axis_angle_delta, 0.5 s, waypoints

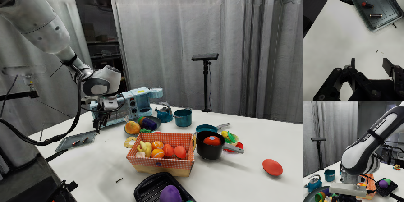R 464 235 130, -21 42 -88, 88 47 2, 64. Camera 174 -476 471, 67 67 -31, 66 -73 -15

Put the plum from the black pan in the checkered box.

position: -2.5 -17.5 3.7; rotation: -0.04 -0.31 0.95 41.4; gripper: 8.8
